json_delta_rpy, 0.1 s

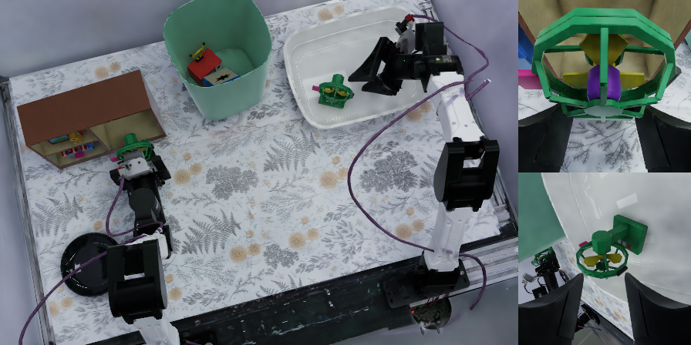R 496 -289 122, 48 55 -68, -34 -60 -72, 51. L 474 274 57, 98 4 -19, 4 -100 2, 66. Camera 57 88 1387, 22 -6 -97, -27 -96 0

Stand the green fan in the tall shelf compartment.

{"right": {"grip": 0.57}, "left": {"position": {"x": 2.7, "y": -0.1, "z": -0.1}, "grip": 0.26}}
